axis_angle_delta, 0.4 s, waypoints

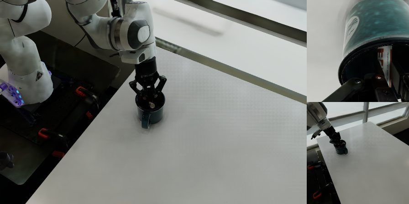R 407 148 85, 31 -32 -90, 71 70 -1, 16. Camera 831 -568 1214, -29 51 -81, 87 50 0

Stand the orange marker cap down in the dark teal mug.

position: -0.3 0.2 1.8; rotation: -0.59 -0.68 -0.44 1.6; gripper: 3.0
